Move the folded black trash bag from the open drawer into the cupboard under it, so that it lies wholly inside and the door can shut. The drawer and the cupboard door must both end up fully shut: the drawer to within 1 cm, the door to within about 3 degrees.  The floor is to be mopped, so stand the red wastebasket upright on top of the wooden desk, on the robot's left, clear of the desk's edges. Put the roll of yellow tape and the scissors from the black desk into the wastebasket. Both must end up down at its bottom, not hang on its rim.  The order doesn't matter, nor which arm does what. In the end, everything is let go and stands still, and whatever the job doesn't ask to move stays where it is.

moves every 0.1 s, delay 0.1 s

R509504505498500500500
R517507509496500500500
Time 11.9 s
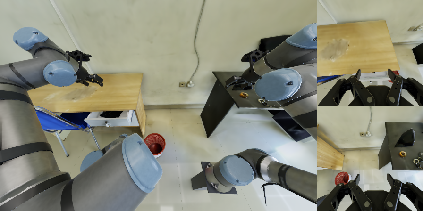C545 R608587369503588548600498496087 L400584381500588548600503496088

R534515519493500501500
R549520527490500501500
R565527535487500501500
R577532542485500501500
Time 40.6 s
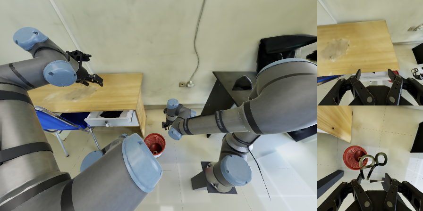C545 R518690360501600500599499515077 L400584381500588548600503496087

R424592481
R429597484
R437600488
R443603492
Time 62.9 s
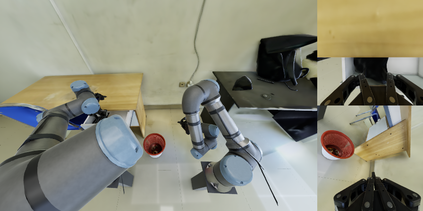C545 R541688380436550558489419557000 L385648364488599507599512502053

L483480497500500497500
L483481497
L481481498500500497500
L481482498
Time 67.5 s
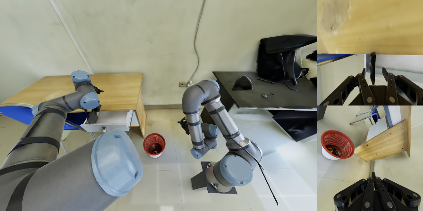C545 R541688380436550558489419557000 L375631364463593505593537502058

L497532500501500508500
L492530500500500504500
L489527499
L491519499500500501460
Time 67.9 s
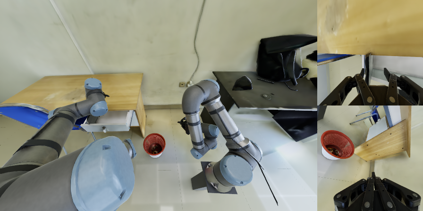C545 R541688380436550558489419557000 L376638364453588506588547502067

L494512499500500501460
L497507500500500500460
L498503500
L499502500500500500460
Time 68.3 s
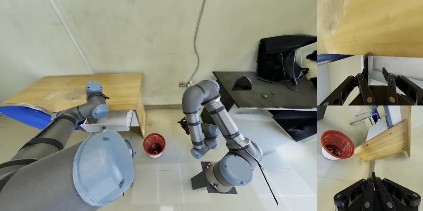C545 R541688380436550558489419557000 L374642364452588506588548502052

L500501500500500500460
L500501500500500500471
L500500500500500500474
L500500500500500500478
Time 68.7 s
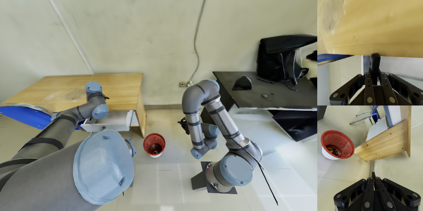C545 R541688380436550558489419557000 L374642364452588506588548502018

L500500500500500500488
L500500500500500500492
L500500500500500500492
L506499500495509500492
L513498500490517501492
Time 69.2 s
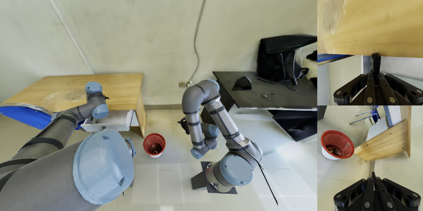C545 R541688380436550558489419557000 L374642364452588506588548502009

L519495501486525502492
L522493501483531502492
L524487501481534502492
L525482501480537502492
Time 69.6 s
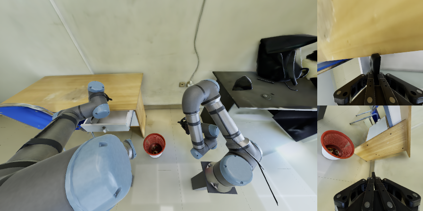C545 R541688380436550558489419557000 L378641364452588506586548481009

L522477501482535500492
L519474501484533498492
R490498496502498501500 L515467500486532494492
R480495492503496502500 L512461500488532490492
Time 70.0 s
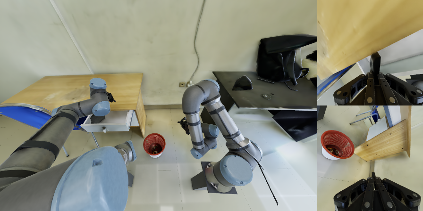C545 R541688380436550558489419557000 L383637364454589506575542450009

R461490484506492503500 L508457499488533487492
R444487478508489504500 L504454498489535485492
R427483470511486506500 L497457496490537485492
R414480465513483507500 L490460495492539486492
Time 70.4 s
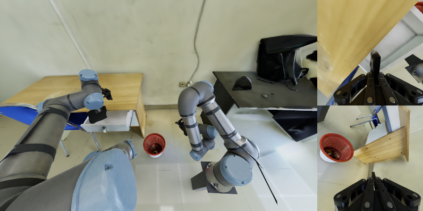C545 R533686377432546557487416553000 L386627364465593507562529427009

R406478461514482508500 L482466492495541487492
R401476459514480508500 L476471491497542488492
R399476457515480508500 L471476489499542489492
R398475457515480508500 L467479488500542490492
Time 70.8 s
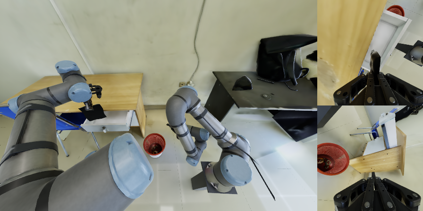C545 R511682368422536550485410541000 L382619362480597511536518409009

R397474457515479509500 L465481487501542490492
R397474456515479509500 L464482487501542491492
R397474456515479509500 L467485488501538491492
R397474456516479508500 L470486489501534492492
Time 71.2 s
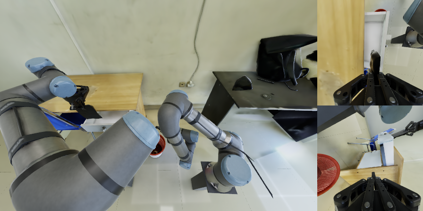C545 R490676360413526541485405529000 L375615360491598515508516402009

R397474456515480508500 L477489491501526494492
R398474457515480508500 L482492493501520496492
R404477463513481507500 L489495496501513497492
R411480468512483507500 L493497498501507498492
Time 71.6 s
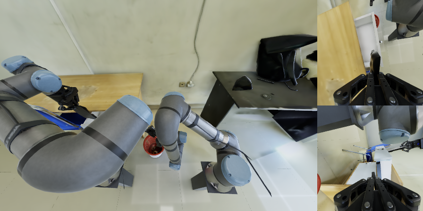C545 R462670349405514526489401512000 L368612357502599517481517403009

R417485478509485505500 L496498499500504499492
R422488487506487504500 L498498500
R431492502504491502500
R439495515502494502500
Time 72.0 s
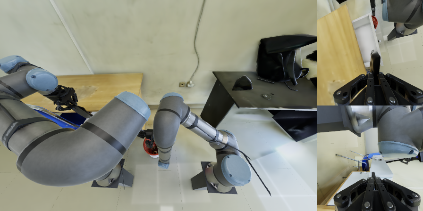C545 R441666343401508515492400503000 L366612357504598517477517404009

R452497531501499501500
R463499542501504500500
R471500550500507500500
R476501555500510500500
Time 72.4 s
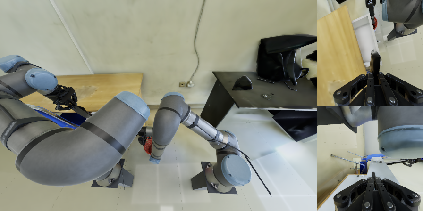C545 R429665348401507512493400501000 L366611357504599517476517404009

R478501559500512500500
R479501561500514500500
R477501568500517500500
R476501575500520500500
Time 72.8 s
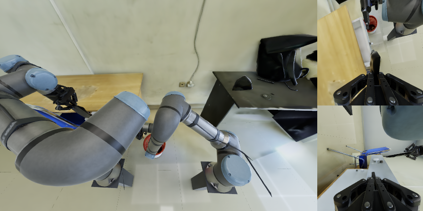C545 R423665362403507522493400502000 L366611357504599516476517404009

R474501580500523500500
R474501584500524500500
R475501581500524500500
R476501578500523500500
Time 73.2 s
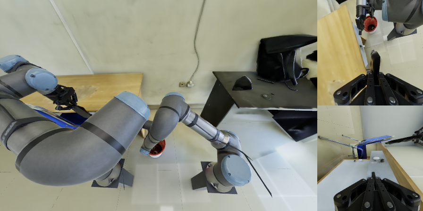C545 R417665381408507539494400503000 L366611357504599516476517404009

R481502564500519500500
R485502551500515500500
R491502534500510499500
R495501521500506499500
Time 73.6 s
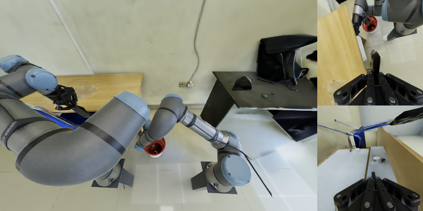C545 R412665395415507552494400504000 L366611357504599516476517404009

R497501511500504499500
R499501506
R500502503
R500502501
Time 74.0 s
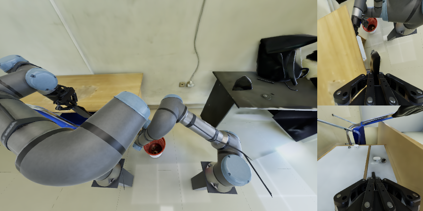C545 R411665400418507556494400504000 L366611357504599517476517404009

hold
hold
hold
hold
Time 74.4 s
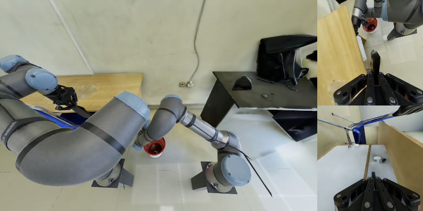C545 R411665401418507557494400504000 L366611357504599517476517404009

hold
R500499502
R500499505
R500499507
R500500509
R500500510
R500500509
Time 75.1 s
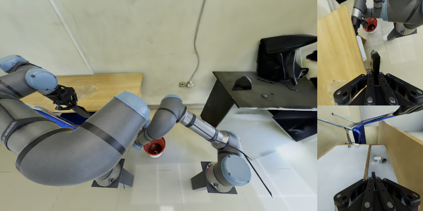C545 R411666402418507557494400504000 L366611357504599517476517404009

R499504497
R499508486
R495515474500499500514
R492520464500498499500
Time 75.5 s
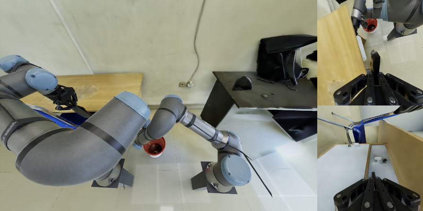C545 R410667402418507557494400504000 L366611357504599517476517404009

R481531464500495495519
R471539466500492492519
R456548472501488487529
R443555477501485484527
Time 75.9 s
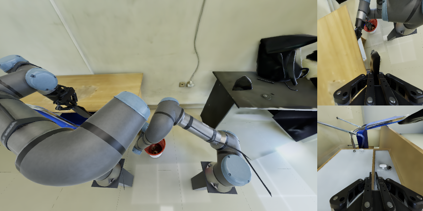C545 R406673394417510554490401504016 L366611357504599517476517404009

R427552486501485485533
R415548493501487486533
R413536501501490490519
R416524506500494493511
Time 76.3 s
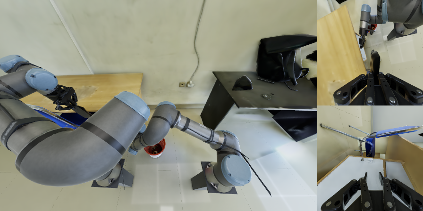C545 R390686390413520544478403501046 L366611357504599517476517404009

R432514507500496496500
R447508507
R465504505
R479502503
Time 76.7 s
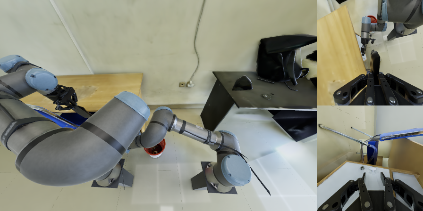C545 R373691392412524541473404500052 L366611357504599517476517404009

R489500501
R495500500
R498500500
hold
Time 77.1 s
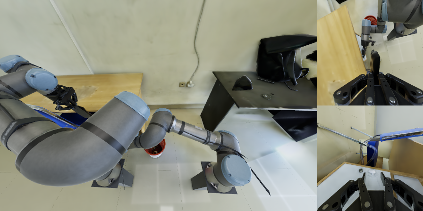C545 R369691392412525540473404500052 L366611357504599517476517404009

hold
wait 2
R495501502
R490503505
R482505509
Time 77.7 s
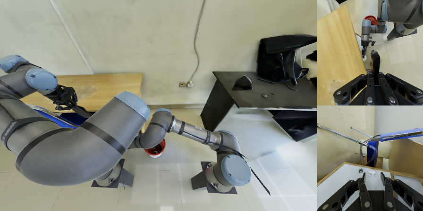C545 R368691392412525540473404500052 L366611357504599517476517404009

R476507512
R474508514
R473508514
R478507512
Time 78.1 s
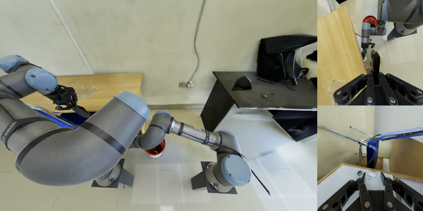C545 R363692395412525540473404500052 L366611357504599517476517404009

R482506509
R488504506
R493502504
R497501503500501500460
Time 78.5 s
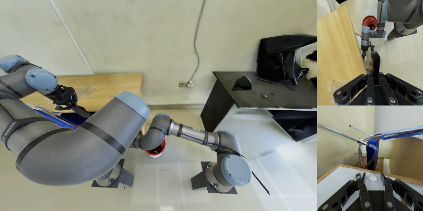C545 R358694397412525540473404500052 L366611357504599517476517404009

R499500502500501500460
R500500501500501500460
hold
R500500500500500500462
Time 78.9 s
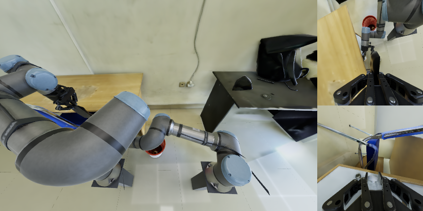C545 R358694397412525541473404500038 L366611357504599517476517404009

R500498500500500501468
R500498500500500501468
R500498500500500501468
R500498500
R500498500
R500498500
hold
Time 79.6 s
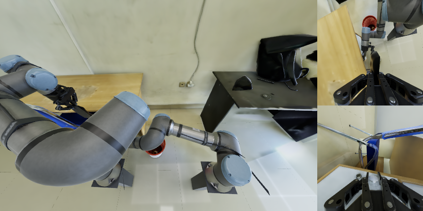C545 R358695397412525541473404500032 L366611357504599517476517404009

R501498493501498500490
R502498485501495500490
R504499473501492500490
R506499463501489499490
R510499451501486499490
R514499442502483499490
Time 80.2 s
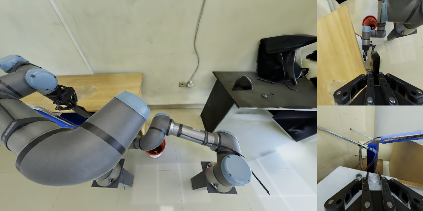C545 R358695393410524537474404498032 L366611357504599517476517404009

R519499435502481499490
R524499431502479499490
R530499430503479499490
R534499430503479499490
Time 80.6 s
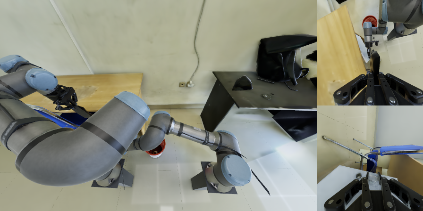C545 R362695378406524524474404493032 L366611357504599517476517404009

R539499432503479499490 L499510499
R543499434503480500490 L498520499501502500492
R548499437504480500490 L496541499501503500492
R551498439504481500490 L495558500502505500492
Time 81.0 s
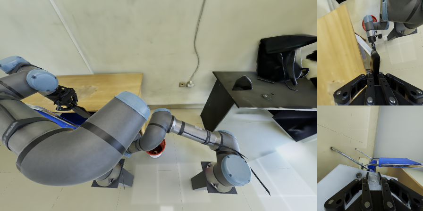C545 R371695359403524505475404486032 L366613357504599517476517404009

R556498443505482500490 L494577501502507499492
R559498447505483500490 L494590502503509499492
R562498451506484500490 L495600504504511498492
R564499455506484501490 L497605506505512498492
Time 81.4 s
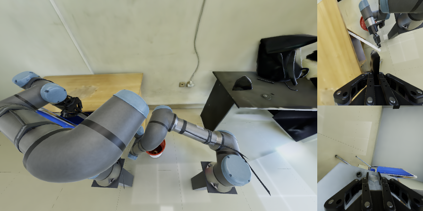C545 R382695346403524492478405479032 L365627357505598518472519406009

R562499462506486501490 L500607509506513497492
R559499467506487501490 L503608511507514497492
R552499474506490501490 L508606520510513495492
R545499480505492501490 L512604527514512494492
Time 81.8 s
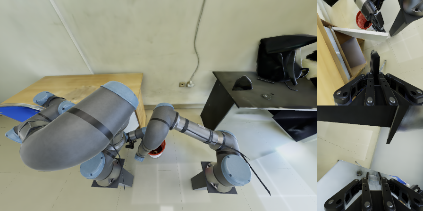C545 R398695334405524479482406471032 L363655359510597522462524411009

R535499486504494501490 L519597540519509491492
R527499490503496501490 L525590549522506489492
R518499494502497501490 L527576552523504488492
R511499497 L528564552523502488492
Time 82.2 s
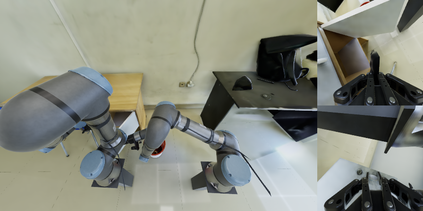C545 R407695330406524475485407467032 L367679368518592534457539419009

R506499499 L524547542519501490492
R503499500 L520535533515500492492
R501499501 L514522522510500495492
L509513513506500497492
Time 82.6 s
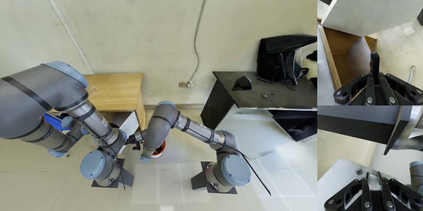C545 R409695329406524474486407466032 L372692379526583549460555427009

L505507507503500498492
L503503503
L502502501
hold
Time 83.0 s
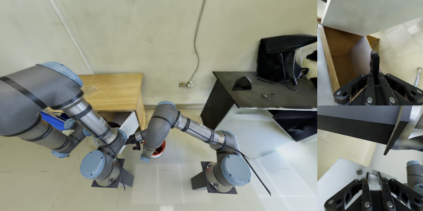C545 R409695329406524474486407466032 L374694381528581552461559429009

hold
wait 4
L503504509503500499492
L507509519505500497492
L515518537511500494492
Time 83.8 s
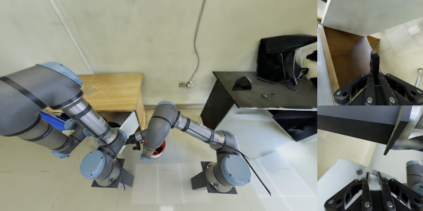C545 R409695329406524474486407466032 L374695381529581552461559429009

L522526553516500491492
L529534569520500489492
L534540581523500488492
L538543588522500488492
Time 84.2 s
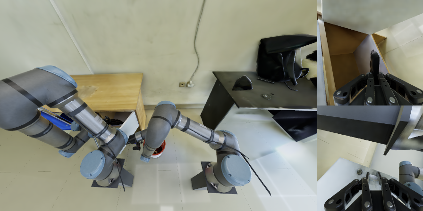C545 R409695329406524474486407466032 L378699391533574559465568435009

L542545592520500489492
L542543590517501491492
L542541587514501492492
L537537573511501494492
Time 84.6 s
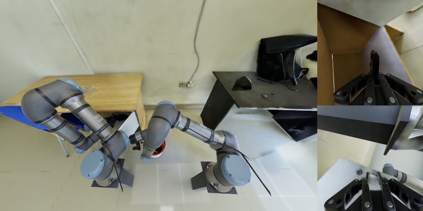C545 R409695329406524474486407466032 L386710413538559571472581449009

L531533561508501495492
L524529544506500497492
L517526532503500498492
L511518520
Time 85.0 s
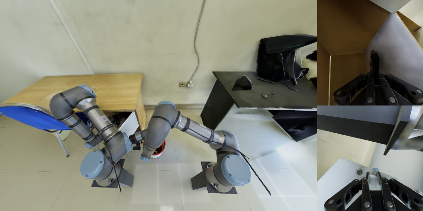C545 R409695329406524474486407466032 L395719431542550576476587456009

L506512512
L503507506
L501504503
L500502501
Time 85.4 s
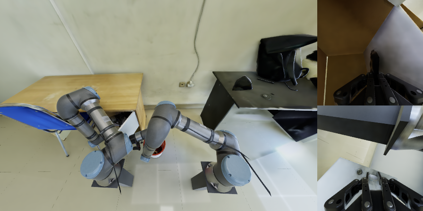C545 R409695329406524474486407466032 L397723435542549576477587457009

hold
hold
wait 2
L500500500500500500540
L500499500500500500540
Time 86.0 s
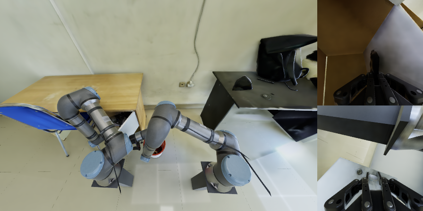C545 R409695329406524474486407466032 L397723435542549576477587457009

L500499500500500500540
L500499500500500500540
L500499500500500500538
L500499500500500500524
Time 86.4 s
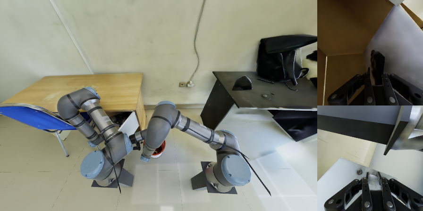C545 R409695329406524474486407466032 L397723435542549576477587457029

L498507497500500500509
L496514493499500501505
L493520487497500502500
L490524482496500502500
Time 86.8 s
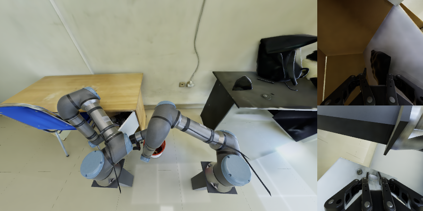C545 R409695329406524474486407466032 L397724434542549576476587457053

L486518473495500503500
L482511465494500503500
L480498456493500503500
L477485450493500504500
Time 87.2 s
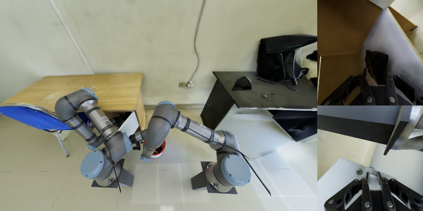C545 R409695329406524474486407466032 L394728429541553574475585453053

L475471440492500505500
L473459432491500505500
L472450426489500506500
L471443422487500507500
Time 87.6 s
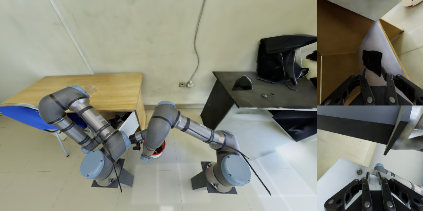C545 R409695329406524473486407466032 L387723415538559571472580448053

L472439422484500508500
L473437422482501509500
L477441430483501509500
L480446437484501509500
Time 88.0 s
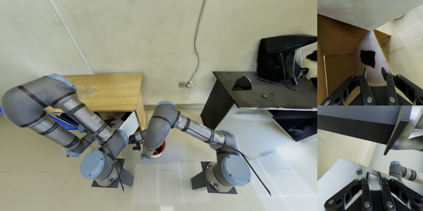C545 R409695329407524473486407466032 L380710399535569564467573440053

L485458451487500507500
L489468462490500506500
L493479476493500504500
L496488485496500502500
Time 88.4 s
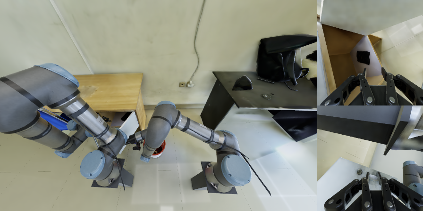C545 R409695329407524473486407466032 L375697384529579554462561431053

L497494492
L498497496
L499499498
hold
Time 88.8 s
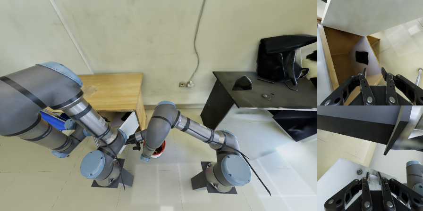C545 R409695329407524473486407466032 L374695382528581552461559429053

hold
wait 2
L497494493497500502500
L494487486494500503500
R493499504500502499490 L488475470488500506500
